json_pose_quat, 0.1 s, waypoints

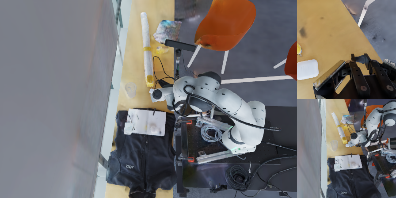R 449 -367 31, -24 -45 -86, -88 47 0, 25. Camera 528 464 1590, 4 -45 -89, -100 -9 0
{"arm": {"position": [0.449, -0.367, 0.031], "rotation": [0.230, 0.497, -0.826, 0.136], "gripper": 0.025}}

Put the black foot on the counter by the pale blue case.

{"arm": {"position": [0.447, -0.373, 0.025], "rotation": [0.229, 0.499, -0.824, 0.137], "gripper": 0.000}}
